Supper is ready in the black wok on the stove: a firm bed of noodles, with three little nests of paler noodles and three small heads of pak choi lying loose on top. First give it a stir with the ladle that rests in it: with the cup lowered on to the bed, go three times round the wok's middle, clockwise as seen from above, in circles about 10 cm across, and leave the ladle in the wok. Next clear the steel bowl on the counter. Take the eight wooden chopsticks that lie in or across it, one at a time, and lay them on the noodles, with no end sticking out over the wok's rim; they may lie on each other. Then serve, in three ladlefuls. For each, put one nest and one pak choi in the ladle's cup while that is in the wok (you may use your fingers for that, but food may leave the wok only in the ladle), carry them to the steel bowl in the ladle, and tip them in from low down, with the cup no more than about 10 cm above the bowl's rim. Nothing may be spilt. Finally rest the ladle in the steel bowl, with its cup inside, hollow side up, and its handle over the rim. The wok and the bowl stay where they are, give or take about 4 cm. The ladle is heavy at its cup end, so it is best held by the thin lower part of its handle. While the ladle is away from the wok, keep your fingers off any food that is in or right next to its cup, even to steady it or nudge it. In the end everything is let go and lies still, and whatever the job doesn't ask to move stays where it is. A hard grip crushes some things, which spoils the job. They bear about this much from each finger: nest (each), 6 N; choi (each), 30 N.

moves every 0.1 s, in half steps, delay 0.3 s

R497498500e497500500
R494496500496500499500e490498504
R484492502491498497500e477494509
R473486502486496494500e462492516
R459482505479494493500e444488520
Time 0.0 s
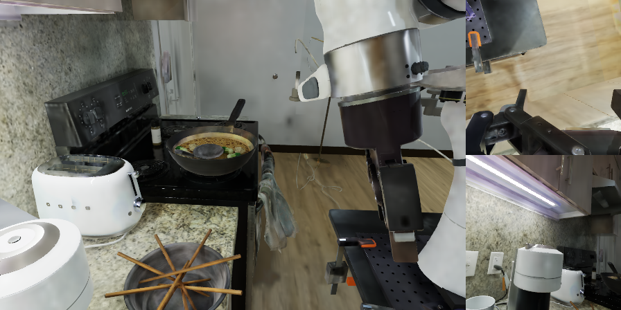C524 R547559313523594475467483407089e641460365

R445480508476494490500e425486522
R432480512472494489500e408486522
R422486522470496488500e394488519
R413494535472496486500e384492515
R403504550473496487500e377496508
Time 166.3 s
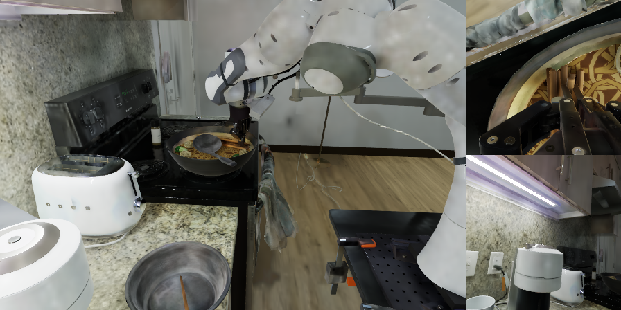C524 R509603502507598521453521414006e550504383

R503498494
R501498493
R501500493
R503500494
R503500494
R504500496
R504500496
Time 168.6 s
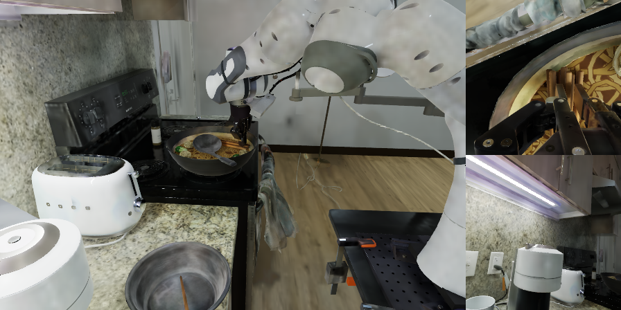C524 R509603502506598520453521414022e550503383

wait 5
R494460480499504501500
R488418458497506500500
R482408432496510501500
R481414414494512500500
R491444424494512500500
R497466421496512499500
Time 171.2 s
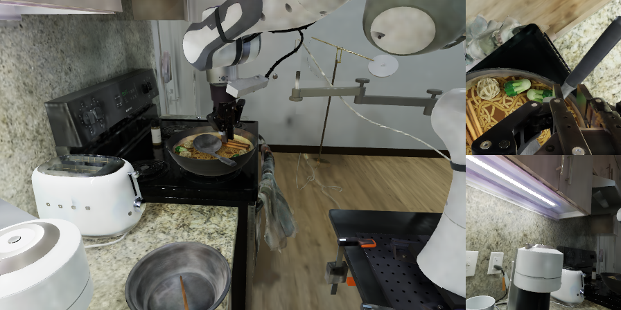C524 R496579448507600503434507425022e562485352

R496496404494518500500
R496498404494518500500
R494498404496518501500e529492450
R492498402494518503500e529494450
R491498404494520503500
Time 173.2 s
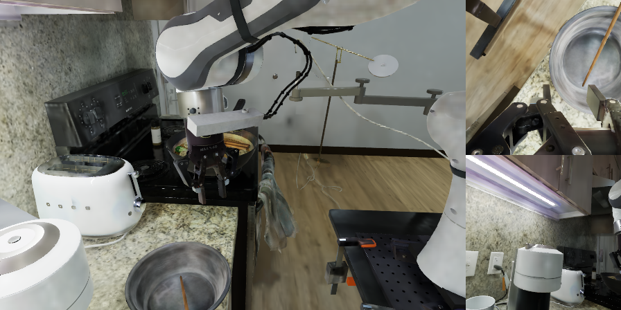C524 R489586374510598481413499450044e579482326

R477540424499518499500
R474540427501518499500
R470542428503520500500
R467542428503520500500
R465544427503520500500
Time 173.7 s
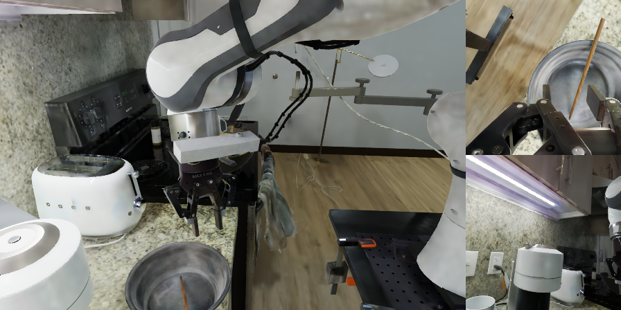C524 R488592358511596473410498457044e580483324

R464544428503518500500
R464550431504518499500
R464554434504518499500
R467562448506516500500
R470566462506514500500
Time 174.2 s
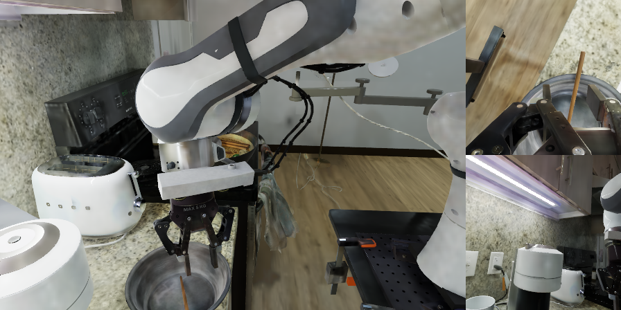C524 R486600339511594467406499465044e580487319

R472554483507510501500
R473554499507508501500
R473550507507508501500
R473548510506508503500
R475546512507508504500
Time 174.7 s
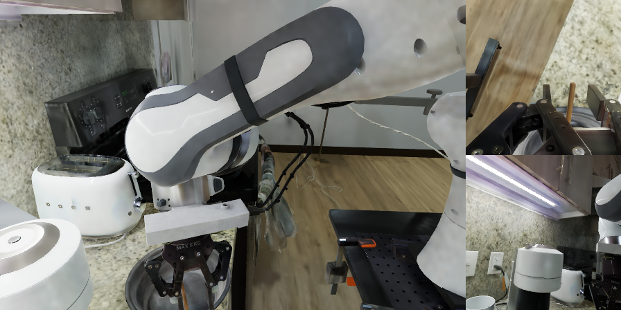C524 R485608329511593466405500469044e579491316

R476536513507506504500
R476532513507504504500
R476530513507504504500
R476532513506504503500
R476534513506504503500
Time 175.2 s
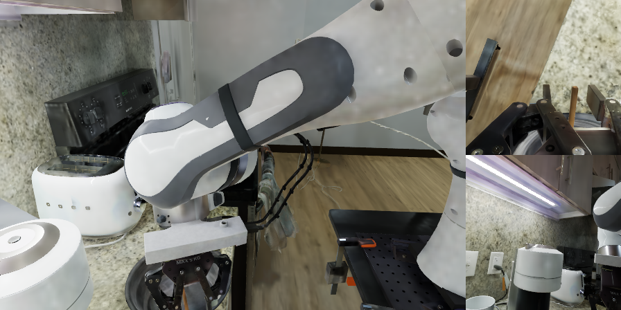C524 R485614328511593466404501470044e577494315

R476536513506504503500
R477530514507504504500
R476524516507504504500
R476518516506502506500
R476516516506502506500
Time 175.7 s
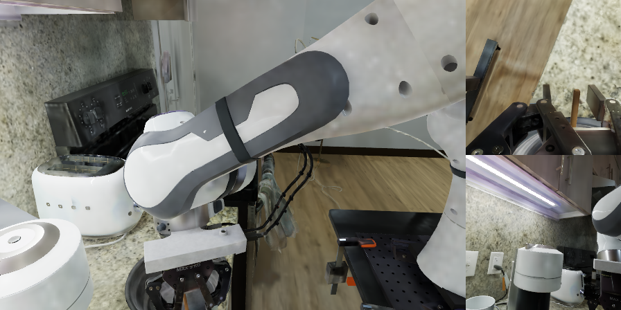C524 R485617327511593466404501471044e576496314

R477514514506502506500
R479516516504502504500
R483514514506502503500
R487512510e494520489
R492508506
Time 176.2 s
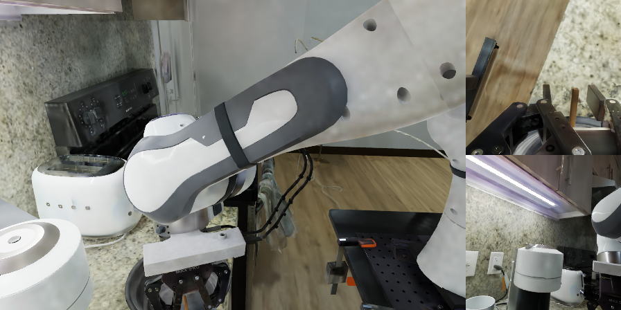C524 R484618328510594467404500471044e575497314

R496502501
hold
R501494501
R503492500
R504492499
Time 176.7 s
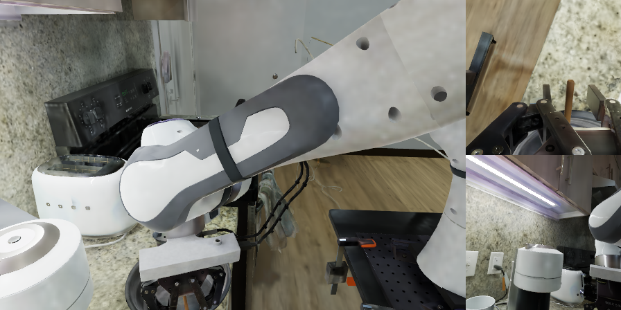C524 R482621329509595469404500472044e574500313

R506494497
R507496496
R508496494
R507498496
R506498497
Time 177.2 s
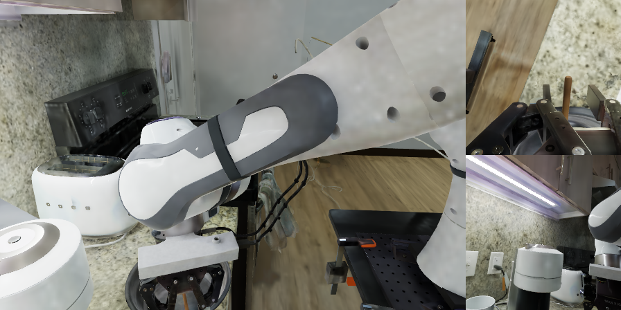C524 R481620330509595469404500472044e574500312

R506500500
R504500501
R504500501
hold
hold
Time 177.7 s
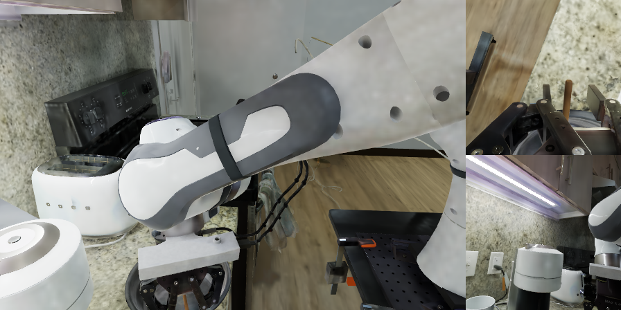C524 R482620329509595469404500472044e575500312

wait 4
R499498499499500501460
R500498500499500501460
R500498500500500500460
R500498500500500500469
R500498500500500500480
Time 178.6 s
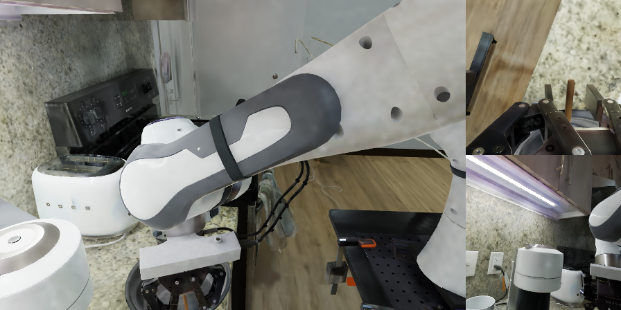C524 R482620329509595469404500472030e575500312

R500498500500500500489
R500498500500500500493
R500498500500500500493
R500500500500500500493
hold
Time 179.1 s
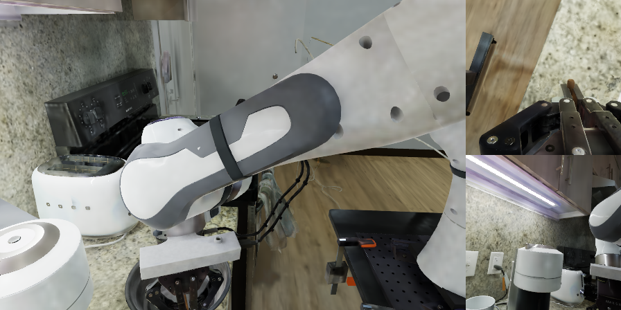C524 R482620329509595469404500472007e576499312

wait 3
R500456500511500503493
R499412501521500507493
R501402501535500510493
R503412497545500514493
R509428511550498515493
R509438531555496515493
R510434569545492511493
R508428603537488508493
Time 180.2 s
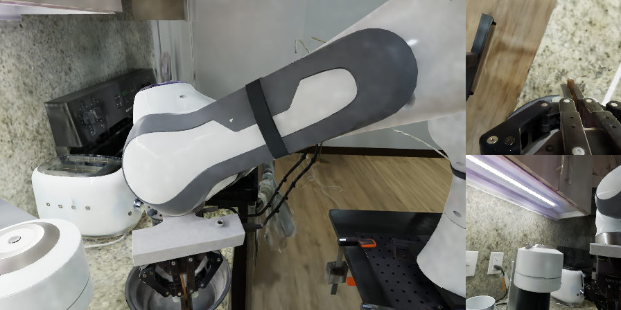C524 R482606330505599484404500472007e584495308

R505436617524486504493
R502446617517484500493
R502456606511482500493
R502468595508482497493
R501474591506482497493
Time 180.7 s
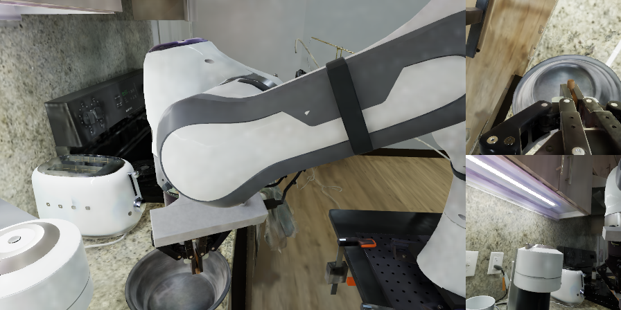C524 R485593344500600507406502467007e595493305

R499478589506482497493
R496478592504482496493
R495480593503480497493
R492480593504480499493
R491480595504480499493
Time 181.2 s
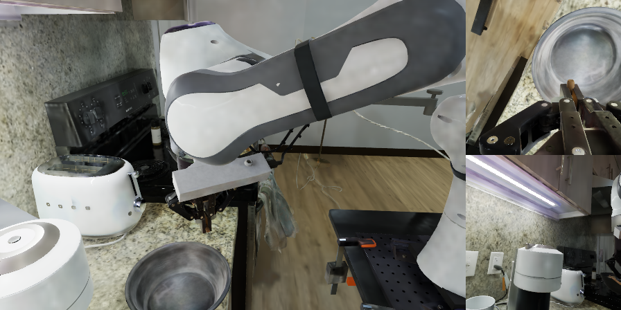C524 R488589363502599511408506460007e592491307

R491480595504482499493
R489480593504482499493
R489478593504482499493
R489478593504480499493
R488478595504480499493
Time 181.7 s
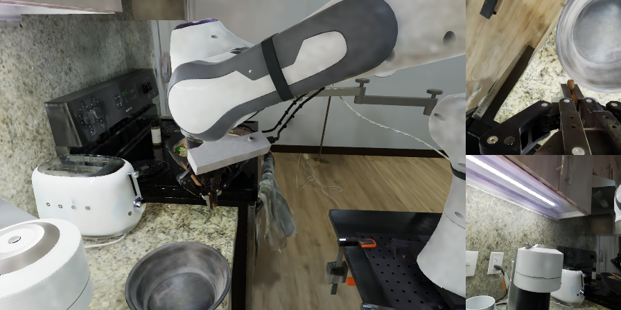C524 R489588382503599513412509453007e586490312

R487478596504480499493
R485478595504480499493
R482478595504480499493
R480478595504480499493
R477478595504480499493
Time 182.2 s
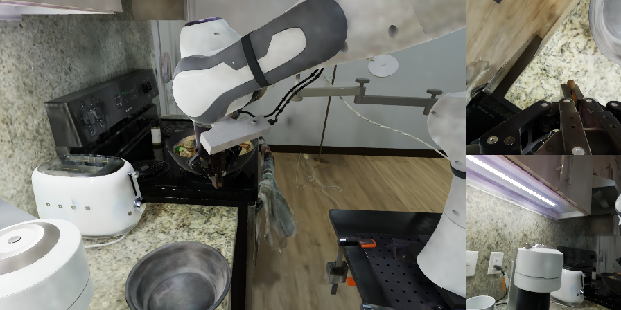C524 R492587400505599515416512447007e579489318

R475480596504480499493
R475480596506480497493
R475480596504480496493
R475480596504480496493
R475480599506480497493
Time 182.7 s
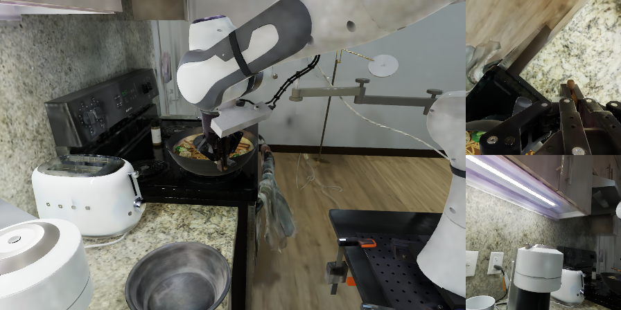C524 R494585418506598517421515440007e573488326

R475480599506480497493
R477480601506480497493
R478482599504480496493
R482484601504480496493
R485486601504480496493
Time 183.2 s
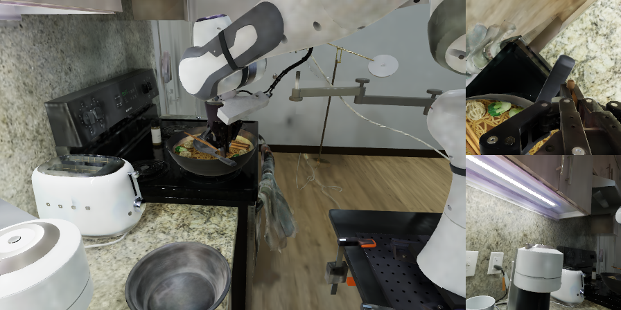C524 R495583436507598519426518435007e566488335

R489490599504480496493
R494494600504480496493
R497498598506480494493
R501502599506480494493
R504504599506480494493
